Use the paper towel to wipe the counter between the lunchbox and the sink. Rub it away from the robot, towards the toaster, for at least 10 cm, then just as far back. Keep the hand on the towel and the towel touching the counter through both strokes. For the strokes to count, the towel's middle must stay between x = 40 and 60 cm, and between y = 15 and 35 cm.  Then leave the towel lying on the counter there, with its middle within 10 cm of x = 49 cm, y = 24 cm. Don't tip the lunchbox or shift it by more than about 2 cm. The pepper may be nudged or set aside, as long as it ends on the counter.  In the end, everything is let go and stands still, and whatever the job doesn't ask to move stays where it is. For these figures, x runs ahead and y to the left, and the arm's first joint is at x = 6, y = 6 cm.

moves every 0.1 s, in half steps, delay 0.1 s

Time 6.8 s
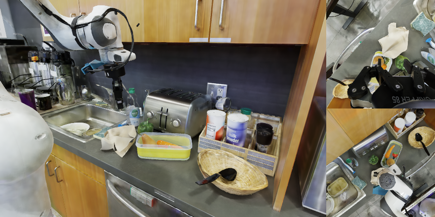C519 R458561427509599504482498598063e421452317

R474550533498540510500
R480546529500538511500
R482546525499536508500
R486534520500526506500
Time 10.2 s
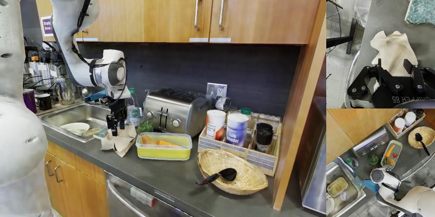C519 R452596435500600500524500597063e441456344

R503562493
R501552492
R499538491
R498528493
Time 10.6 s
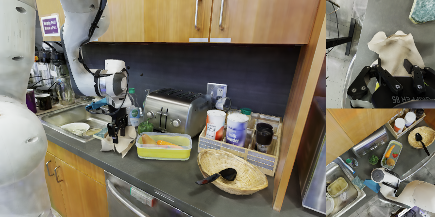C519 R453604435500600500524500597064e446459349

R491522486
R481520478
R458520458
R438518439
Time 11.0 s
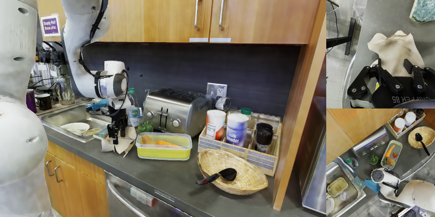C519 R452604435500600500524500597064e446459349

R416518422499502502500
R401520406
R412520406495504502500
R429520412495504502500
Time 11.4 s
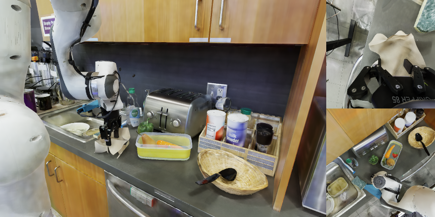C519 R444605431500600502524498597064e442457347

R465514441496504500500
R489512461
R513512494
R529512520
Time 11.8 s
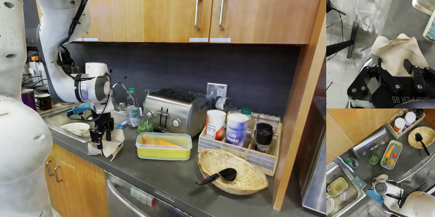C519 R438605426500600502525498597064e439456345

R545510543
R554510564
R549510562
R547510566
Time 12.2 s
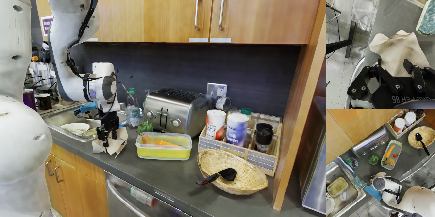C519 R444605432501600502526498597064e443458349

R549510568
R543510560
R544510562
R544510564
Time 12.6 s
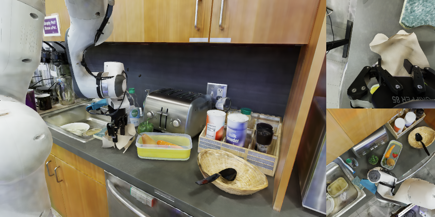C519 R451606443500600502527498596064e448462355

R537510553496496500500
R531510542494496500500
R514510514494494500500
R498510493494494500500
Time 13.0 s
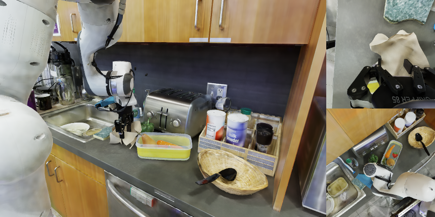C519 R456605451500600502529498596064e452465359

R481510465494494500500
R469510443494494500500
R453510417494494500500
R440508395496494500500
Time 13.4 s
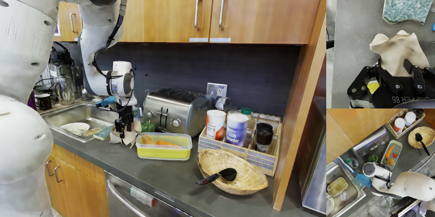C519 R456606451500600502528498596064e452465359

R445508399
R442508390
R444510390
R452510398
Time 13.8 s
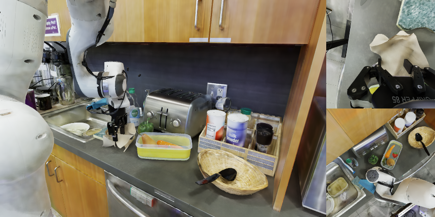C519 R449606443500600502526498597064e448462355

R454510403
R460510409494502500500
R464508417494502500500
R469508426
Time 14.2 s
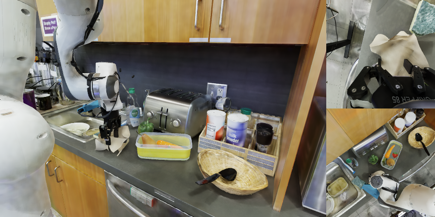C519 R444606435500600502525498597064e444459350

R473508432
R476508439
R479508444
R483500450
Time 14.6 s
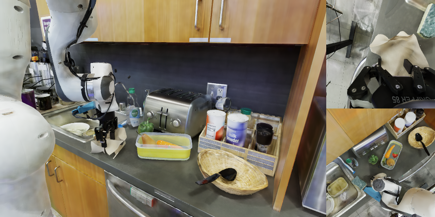C519 R441606430501600501525498597064e441457348

R485492456
R487492461
R492492467
R495494470
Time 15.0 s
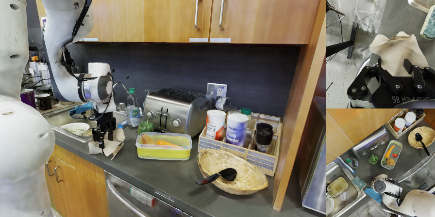C519 R440605428500600501526499596064e440457346

R496494473
R497494475
R497494475
R499494476
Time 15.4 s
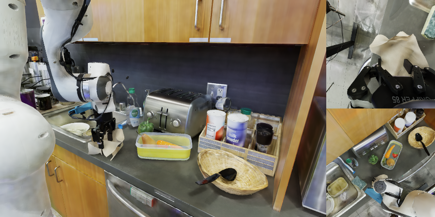C519 R439605427500600501527499596064e439456346

R501494481
R504494491
R505496498
R503498503
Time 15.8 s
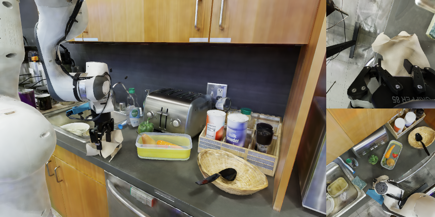C519 R439605424500600500526500597064e437456344

R502500505
R500502504
R498502506
R498502506
R498502506
R498502506
R498502506
R498502506
R498472506
R499442504
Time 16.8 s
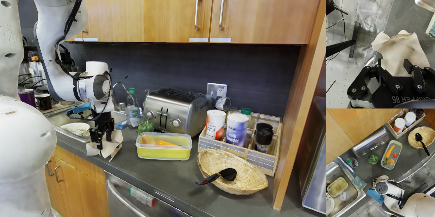C519 R439604424500600500526500597064e437455342

R499396502
R501358498
R500334496503498497523
R502326490504498495523
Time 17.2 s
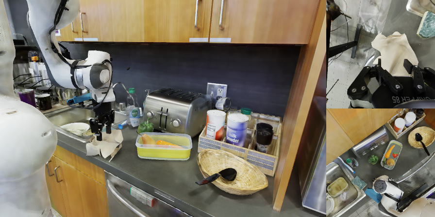C519 R439592426498600499527502596065e432453335

R503374486504498495520
R506426485501500496511
R508472486
R509500488
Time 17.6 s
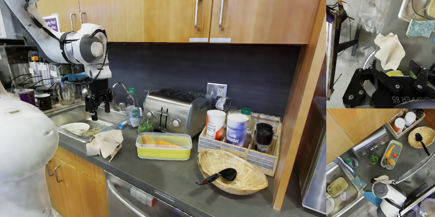C519 R438573426500600501526499597086e423452321

R507508492
R507508492
R507508494
R504506495
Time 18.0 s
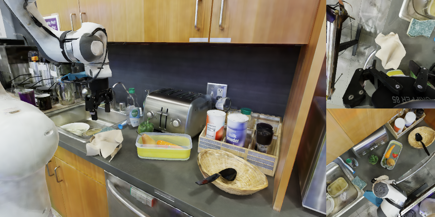C519 R439573425500600500526500597086e423452320

R503502497
hold
hold
hold
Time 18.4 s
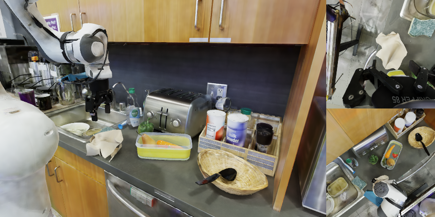C519 R439574424499600499526501597086e423452320

hold
hold
hold
hold
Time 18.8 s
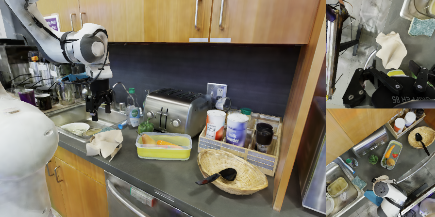C519 R439574424499600499526501597086e423452320

hold
hold
hold
hold
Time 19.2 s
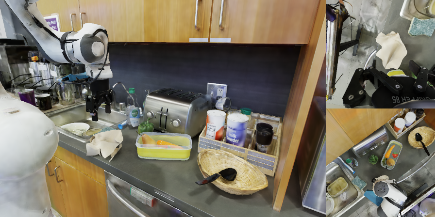C519 R439574424499600499526501597086e423452320

hold
hold
hold
hold
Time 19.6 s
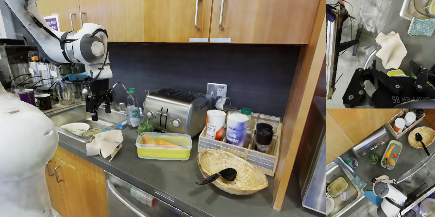C519 R439573424500600499526501597086e423452320

done
